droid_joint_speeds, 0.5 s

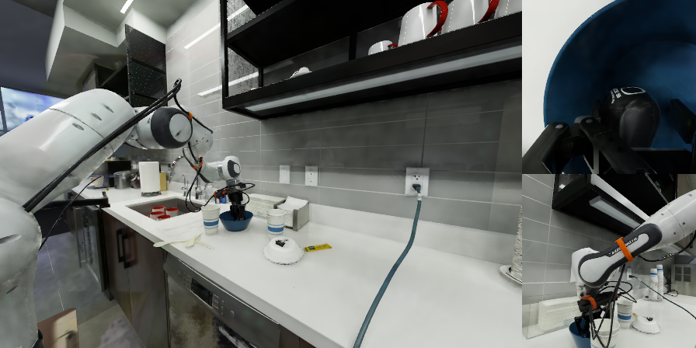R joints 18 42 4 -80 -16 112 46, 655 207 26, -7 -25 -97, 27 93 -26, 65. Camera 111 -438 359, 74 67 -9, 67 -74 0

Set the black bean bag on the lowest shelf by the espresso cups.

[-0.01, 0.00, 0.01, -0.01, 0.01, 0.01, 0.00, 0.88]
